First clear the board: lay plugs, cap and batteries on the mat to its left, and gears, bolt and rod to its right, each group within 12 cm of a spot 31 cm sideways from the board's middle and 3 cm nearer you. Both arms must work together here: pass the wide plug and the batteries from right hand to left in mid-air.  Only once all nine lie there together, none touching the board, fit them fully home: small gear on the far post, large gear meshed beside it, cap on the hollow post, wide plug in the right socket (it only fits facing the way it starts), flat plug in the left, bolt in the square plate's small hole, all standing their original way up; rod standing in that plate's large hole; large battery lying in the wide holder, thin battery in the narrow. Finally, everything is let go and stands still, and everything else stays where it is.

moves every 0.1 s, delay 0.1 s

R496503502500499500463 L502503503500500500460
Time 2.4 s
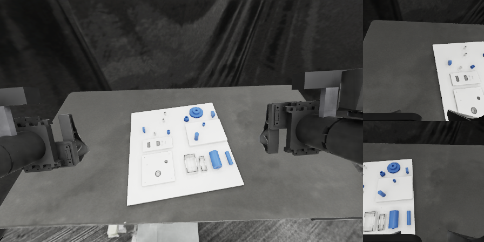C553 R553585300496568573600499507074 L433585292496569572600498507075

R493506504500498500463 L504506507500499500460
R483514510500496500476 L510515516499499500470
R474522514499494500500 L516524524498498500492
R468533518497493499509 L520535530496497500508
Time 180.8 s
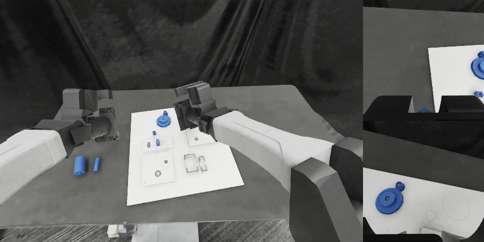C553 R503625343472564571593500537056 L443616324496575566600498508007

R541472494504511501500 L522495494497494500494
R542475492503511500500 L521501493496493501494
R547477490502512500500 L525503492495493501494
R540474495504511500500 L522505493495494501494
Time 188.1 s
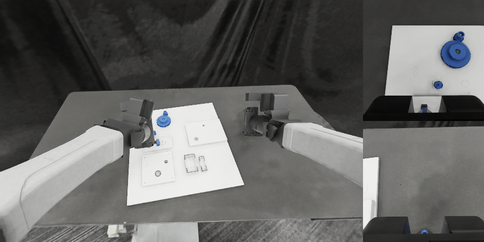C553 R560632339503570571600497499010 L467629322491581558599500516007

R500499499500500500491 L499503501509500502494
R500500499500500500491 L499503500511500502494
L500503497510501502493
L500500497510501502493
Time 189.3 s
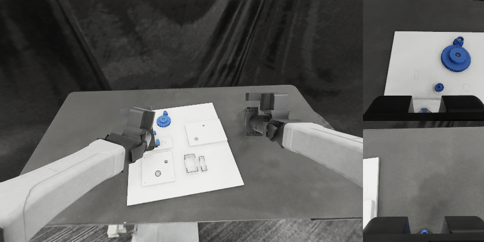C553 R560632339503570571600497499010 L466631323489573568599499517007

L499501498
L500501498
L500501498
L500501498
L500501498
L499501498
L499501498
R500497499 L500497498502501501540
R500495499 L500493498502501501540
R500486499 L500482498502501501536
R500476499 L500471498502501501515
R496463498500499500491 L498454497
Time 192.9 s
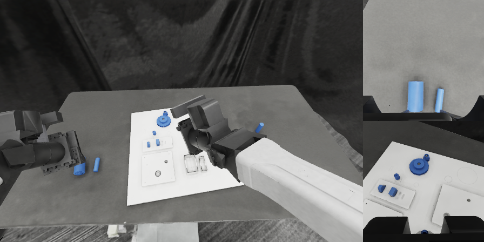C553 R498616312464569563585498552010 L412621298483585549594499534050

R461497482501490500491 L492503497505504503500
R458502482501489500491 L493505498505504502500
R460506486501490500491 L494502502506503503500
R467509492501492500491 L495502504506503503500
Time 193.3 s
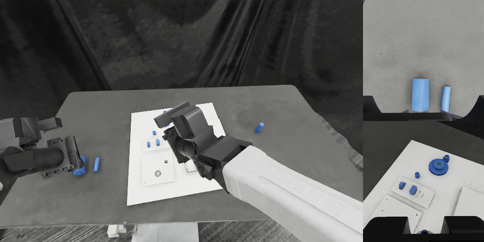C553 R488617305458569558580498561010 L410625296483585549594499533050

R475512496501495501491 L498499504506503503500
R479511498501496501491 L498497504505503502500
R482509499502497501491 L499495503504503502500
R485512497501497500491 L499495503504503502500
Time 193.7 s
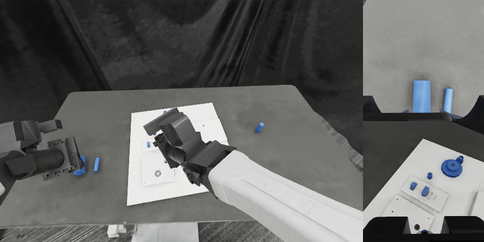C553 R484619305455568558578498563010 L410625297483585551595499533050

R488512496 L499495502504503502500
R492514496 L499495502504503502500
R495517496 L499495501503502502500
R496519495 L499494501503501502500
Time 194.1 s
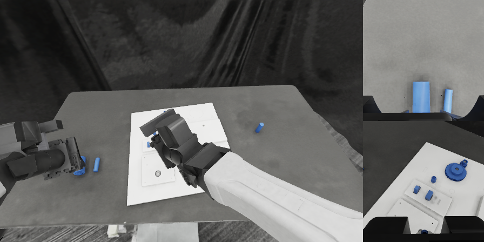C553 R482620305454567558577498564010 L410626297484584552595500531050

R497520495 L499492501503501501500
R496518495 L499492501
R496514496 L499493501
R496511496 L500495500
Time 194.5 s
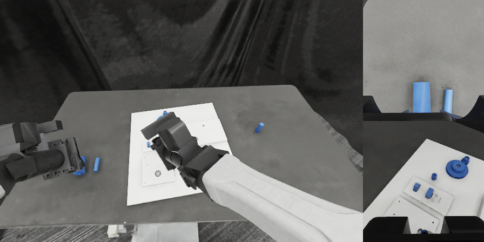C553 R482623305454567558577498564010 L410625297483583553595500530050

R496510496 L500498500
R496511495
R497511495
R497510495
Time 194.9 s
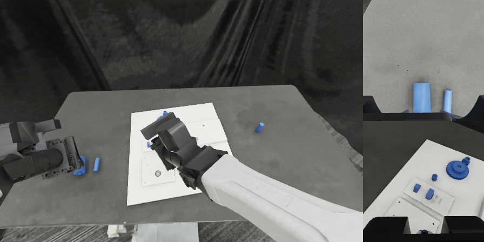C553 R481624304454567558576498564010 L410624297483582554595500530050

R499507496
R500503498
hold
hold
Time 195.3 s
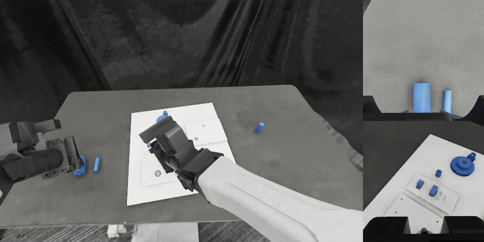C553 R481626304454568557576498565010 L410624297483582554595500530050

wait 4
L500503500
R500500501 L499505502
R500502500 L497510505499499500500
R500504501499500499491 L495515508
R500504500 L496515508
R500505500 L495518509
R500505500 L495516510500498500500
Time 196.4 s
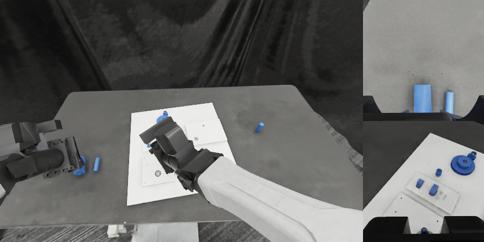C553 R481626303454569556576498565010 L409626298483583554595500530050

R500505500 L495516510
R500506500499500499491 L495516510
R500506500 L496514508
R500506500 L496514508
